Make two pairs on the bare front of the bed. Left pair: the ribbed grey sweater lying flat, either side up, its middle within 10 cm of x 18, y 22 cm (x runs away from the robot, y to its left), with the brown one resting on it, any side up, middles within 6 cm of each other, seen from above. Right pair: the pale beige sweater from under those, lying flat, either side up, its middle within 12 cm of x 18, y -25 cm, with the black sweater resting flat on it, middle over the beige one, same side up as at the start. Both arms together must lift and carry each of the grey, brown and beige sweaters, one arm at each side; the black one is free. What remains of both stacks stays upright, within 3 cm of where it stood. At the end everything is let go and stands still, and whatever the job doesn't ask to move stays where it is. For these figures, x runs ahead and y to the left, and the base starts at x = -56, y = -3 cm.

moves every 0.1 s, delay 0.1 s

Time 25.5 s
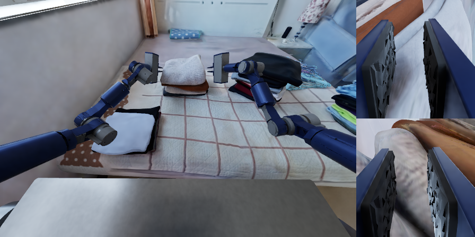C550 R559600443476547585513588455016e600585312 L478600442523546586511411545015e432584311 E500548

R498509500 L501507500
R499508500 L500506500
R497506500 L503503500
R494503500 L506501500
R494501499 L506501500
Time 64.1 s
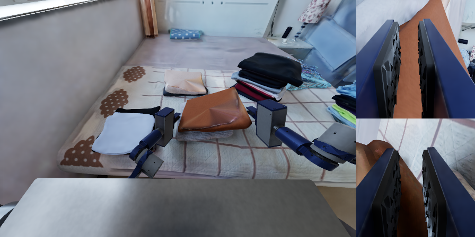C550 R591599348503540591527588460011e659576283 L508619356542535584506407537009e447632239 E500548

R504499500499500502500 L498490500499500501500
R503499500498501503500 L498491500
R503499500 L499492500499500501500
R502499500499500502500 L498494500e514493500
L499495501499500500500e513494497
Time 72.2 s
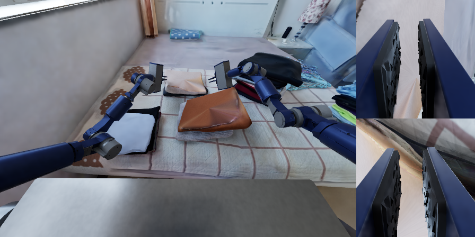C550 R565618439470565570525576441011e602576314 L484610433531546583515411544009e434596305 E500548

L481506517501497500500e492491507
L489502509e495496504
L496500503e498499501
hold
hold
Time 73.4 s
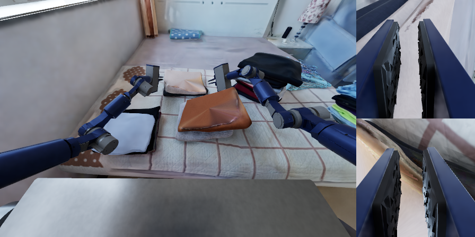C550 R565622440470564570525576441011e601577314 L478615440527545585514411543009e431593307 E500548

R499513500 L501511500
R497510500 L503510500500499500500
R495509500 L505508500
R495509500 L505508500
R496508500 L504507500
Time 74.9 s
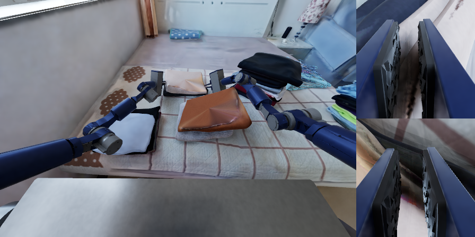C550 R560630439471565571526576441011e597579314 L482623440525545585513411544009e436591307 E500548

R494500500 L506499501
R493500499 L507499500
R492499499 L508498500
R492499499 L508499500
R491500499 L509498499
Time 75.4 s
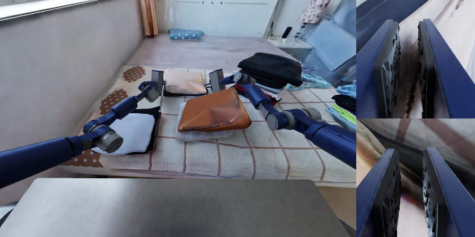C550 R560630440472565571526576441011e597579314 L483623441524546586513411544009e437589307 E500548

R491500498 L510498499
R492499498 L509499499
R493500498 L507498499
R493499498 L508498499
R493499498 L508498499
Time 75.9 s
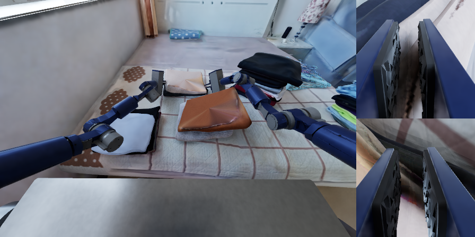C550 R560630440473565572527576441011e596578314 L483623442523546586513411544009e438588308 E500548

R493500498 L507498499
R493499498 L507498499
R493499498 L508498498
R493500498 L508498498
R493499498 L507499499
R493499498 L507499499
R495496499 L506494499
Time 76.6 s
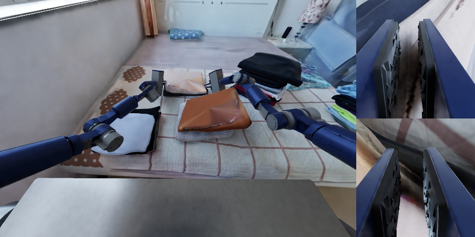C550 R560630440473565572527576441011e597578314 L483623442523546586513411544009e438588308 E500548

R497492499 L504491498
R495485498 L504485498
R494478499 L505478499
R495473500 L506473499
R495471500 L506472499
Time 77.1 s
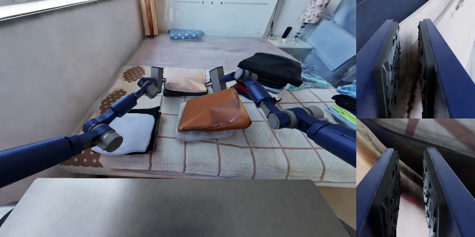C550 R560624439473566570527575440011e598577314 L483615441523546585513411544009e437588308 E500548

R495482500 L506483500
R495493500 L505495500
R495498499 L505498499
R495497499 L506498499
R494497500 L506499499
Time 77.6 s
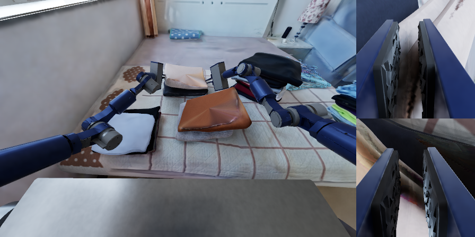C550 R560620439473566570527575440011e598575315 L483611441524546586513411544009e437586309 E500548

R494498500 L505498499
R495497500 L505498499
R495497500 L506499499
R494498500 L505499499
R494497500 L505498499
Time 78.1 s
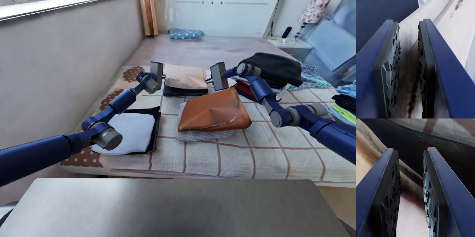C550 R560620439473566570528575440011e598575315 L483611441524546586513411544009e437587309 E500548

R495497499 L505499499
R495497499 L505499499
R495497500 L506499499
R494497500 L505499499
R494497500 L505498499
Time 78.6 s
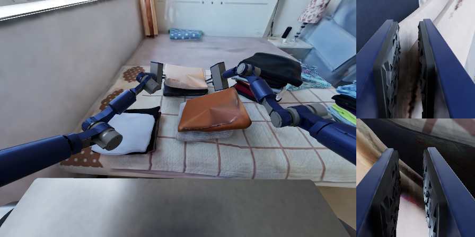C550 R560620439473566570528575440011e599575315 L483611441524546586513411544009e437586309 E500548

R495497500 L505498499
R495497500 L505499499
R494497500 L505499499
R494497500 L505499499
R494474498 L504476497
R493451496 L503452495
R493455495 L503457494
R492469493 L503471492
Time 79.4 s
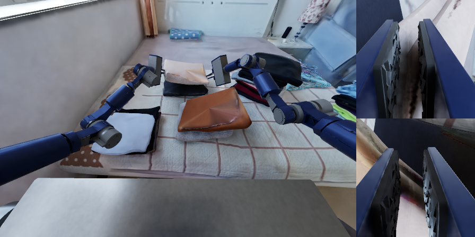C550 R560608438473566570527575440011e599572315 L482599440524546586513411544009e437585309 E500548

R492475492 L503478491
R492473492 L503476492
R492480491 L503482491
R492486491501500501500 L503489491
R492488491 L502493491
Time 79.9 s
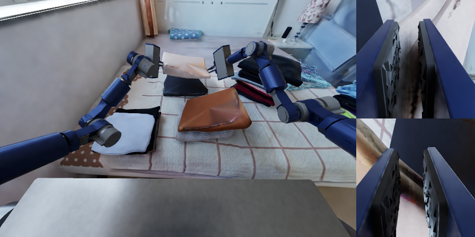C550 R558596433474566570527575440011e602570315 L481587435524545586513411544009e436584310 E500548

R492489491 L502492491501502499500
R491485488501500502500 L502488488
R490480484502500501500 L501484484
R489480481 L500483482501502500500
R489481480501500501500 L499485481
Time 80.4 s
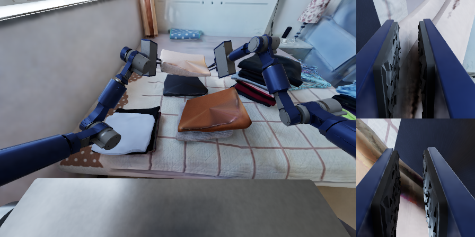C550 R556588426475565572526576441011e605572315 L478579428524544586513410542009e435588309 E500548

R489481479 L499486481501502499500
R489481479501500502500 L499486481501502499500
R488481479502501502500 L499486481501503499500
R489481480 L500485481501503500500
R489482480 L500486480
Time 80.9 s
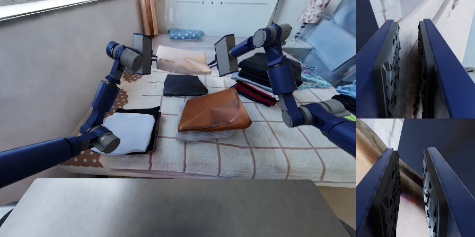C550 R553579415476564573525577441011e607573314 L475571419526542587513409540009e433591308 E500548

R489481479501500501500 L500485480501502499500
R488481479 L500485481501503499500
R488481479502500501500 L500485481
R489481479 L499485480501502500500
R489481479 L500485480502503500500
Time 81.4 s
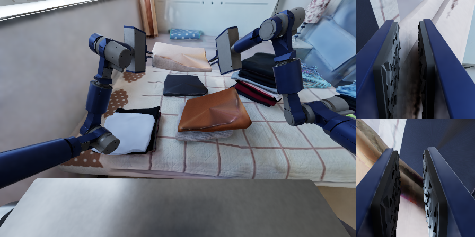C550 R550571405478563575524578442011e607571315 L472564409527541587513409539009e433592308 E500548

R485474470502500501500 L497477473502503500500
R482467462503501500500 L494471465502503500500
R487479477 L499483479
R493493494 L505496494
R495498499 L506501498
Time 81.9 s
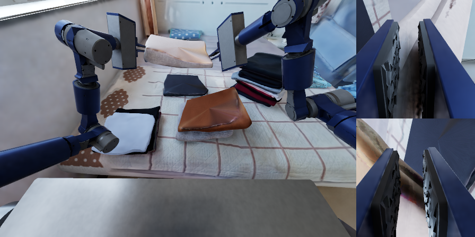C550 R546560393480561577524579444011e606566315 L468553398528538588513408536009e433590308 E500548

R494498499 L506500499
R494498499 L506500499
R495498499 L506500498
R495498499 L506500498
R494498499 L506500498
R494498499 L506500498 B496497497
R495498499 L506500499 B492495494
R494497499 L506500499 B488492491
R494498499 L506500498 B486491490
R494498499 L506500498 B485490489
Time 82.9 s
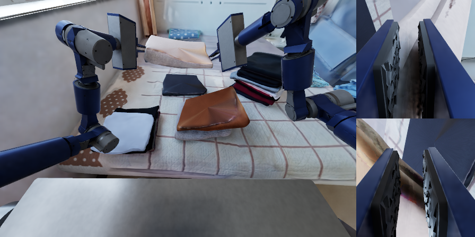C550 R535560393481561577524579443011e595565316 L458553398528538588513408536009e422590309 E500548

R494498499 L506500498 B485490488
R495498499 L506500498 B485490488
R495498498 L506500499 B485490488
R494498498 L506500499 B485490488
R494498499 L506500498 B485490488
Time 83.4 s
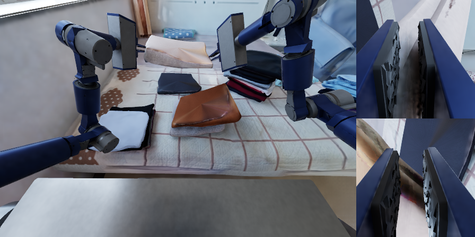C550 R544558391481561577524579443011e603564313 L466552396529538588513408536009e430588307 E500548

R494498499 L506500498 B485490489
R494498499 L505500499 B489488492
R495498499 L506500499 B492485495
R494498499 L506500498 B496483498
R494498499 L506500498 B497482499
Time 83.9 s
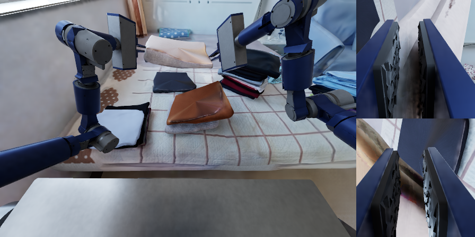C549 R543556393481561577524579443011e602562316 L465550398528538588513408536009e429586308 E500548

R495498499 L506500498 B498482500
R494498499 L506500498 B498482500
R494498499 L506500499 B498481500
R495498499 L506500499 B498481500
R495498499 L506500498 B498481500
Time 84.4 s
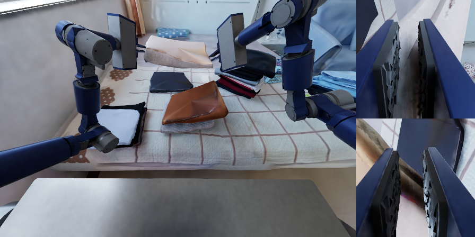C549 R541558392481561577524579443011e601564315 L464552397528538588513408536009e428588307 E500548

R494498499 L506500498 B498481500
R494497499 L506500499 B498481500
R494498499 L505500499 B498482500
R495498499 L506500498 B498482500
R495497499 L506500498 B498482500
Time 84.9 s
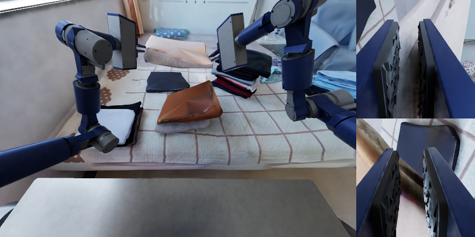C550 R543559391481561577523579443011e602565313 L466552397529538588513408536009e429589308 E500548

R494498499 L506500498 B498481500
R494498499 L506500498 B498481500
R494498499 L505500499 B498481500
R494498499 L506500499 B498481500
R495498499 L506500498 B498481500
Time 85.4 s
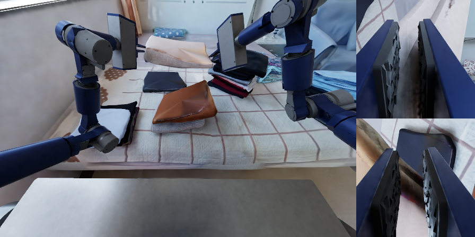C550 R538554392479561576525579444011e599560315 L461548395527538588513408536009e426584305 E500548

R495498499 L506500498 B498481500
R494498499 L506500499 B498481500
R494498499 L506500499 B498482500
R494497499 L506500498 B498482500
R494497499 L506500498 B498482500
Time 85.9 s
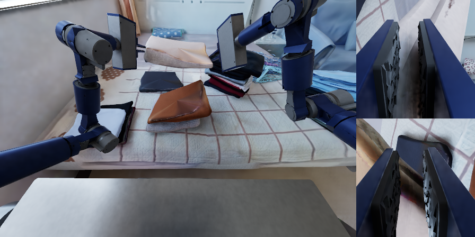C549 R544560394481561577523579443011e603565316 L466553399529538588513408536009e430590310 E500548

R494498499 L506499498 B498481500
R495498499 L505500499 B498481500
R494498499 L505500499 B498481500
R494498499 L506500498 B498481500
R495498499 L506500498 B498482500
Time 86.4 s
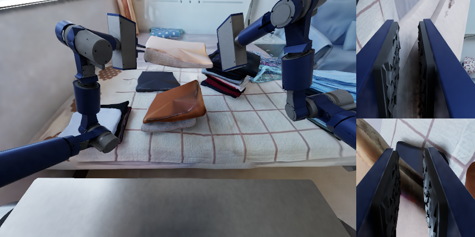C551 R542559390480561577524579443011e602565313 L464553394528538588513408536009e429589305 E500548

R494498499 L506500498 B498482500
R494498499 L506500499 B498482500
R494497499 L506500499 B498481500
R495497499 L506500498 B498481500
R495498499 L506500498 B498481500
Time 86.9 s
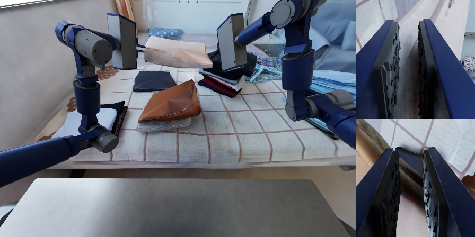C549 R535558394480561577524579444011e595564318 L458551399528538588513408536009e422588309 E500548

R494498499 L506500498 B498481500
R494498499 L506500499 B497481500
R494498499 L506500499 B497481500
R494497499 L506499498 B498481500
R494498499 L506500498 B498482500
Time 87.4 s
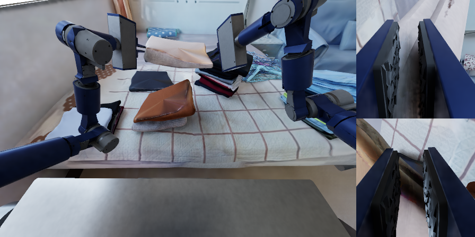C550 R543558393480561577525579444011e603564316 L465551397527538588513408536009e430588307 E500548

R494498499 L506500498 B498482500
R495498499 L505500499 B498482500
R494498499 L505500499 B498481500
R494497499 L506500498 B498481500
R495497499 L506500498 B498481499
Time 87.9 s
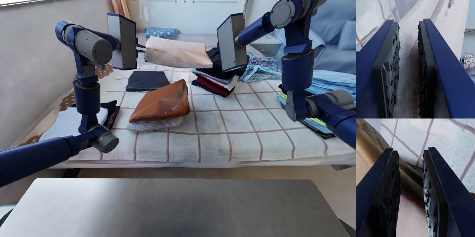C550 R542557391480561577524579443011e601562314 L464550396528538588513408536009e428587306 E500548

R494498499 L506500499 B498481500
R494498499 L506500499 B498481500
R494498499 L506500498 B498482500
R494498499 L506500498 B498482500
R495498499 L506499498 B498482500
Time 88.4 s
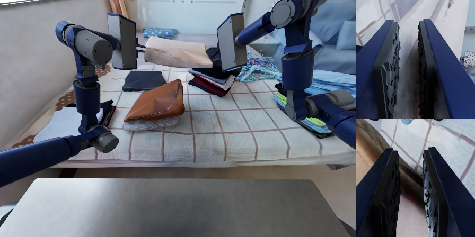C550 R543557393480561577524579443011e602562316 L465550398528538588513408536009e429587308 E500548

R494498499 L506500498 B498481500
R494497499 L506500499 B498481500
R495497499 L506500499 B498481500
R494498499 L506499498 B498481500
R494498499 L506500498 B498481500
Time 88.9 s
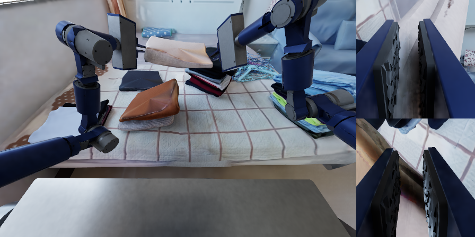C550 R542556397481561577524579443011e601561319 L464549402529538588513408536009e428586312 E500548

R495498499 L506500498 B498481500
R494498499 L505500499 B498481500
R494498498 L505500499 B498482500
R495498499 L506499498 B498482500
R494498499 L506500498 B498482500
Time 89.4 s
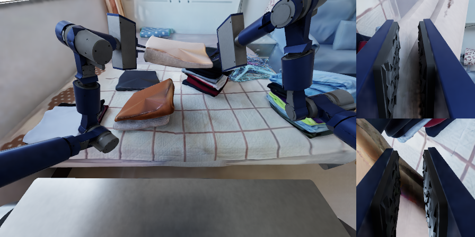C550 R539559390481561577524579443011e598564312 L462552395529538588513408536009e425589306 E500548

R494498499 L506501499 B498481500
R495498499 L506500499 B498481500
R495498499 L506499498 B498481500
R494498499 L506500498 B498481500
R494498499 L506500498 B498482500
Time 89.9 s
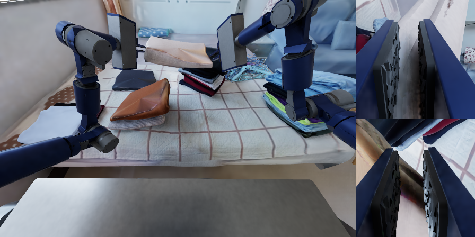C550 R543557389481561577523579443011e601562311 L465550395529538588513408536009e428587306 E500548

R495497499 L506500498 B498482500
R494498499 L506500499 B498482500
R494498499 L506500499 B498481500
R495498499 L506500498 B498481500
R495498499 L506500498 B498481500
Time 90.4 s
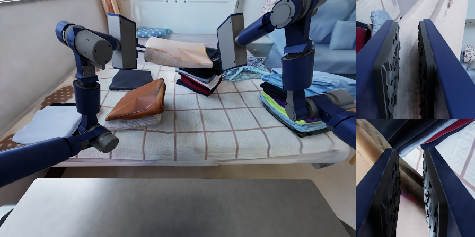C550 R541559389481561577524579443011e600564311 L464552394529538588513408536009e427589305 E500548

R494498499 L506500499 B498481500
R494498499 L506500499 B498481500
R495497499 L506499498 B498481500
R494498499 L506499498 B498481500
R494498499 L506500498 B498482500
